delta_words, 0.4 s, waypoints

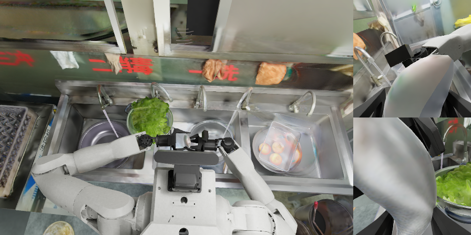R 53 1126 386, -100 1 5, 5 20 98, 43. L 62 1061 381, 100 3 2, 1 32 -95, 70. Camera 1310, 0 90 43, 100 0 0

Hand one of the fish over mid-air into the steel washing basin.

R away 1 ccw 1 close 4 L down 1 near 1 tipaway 0 close 14
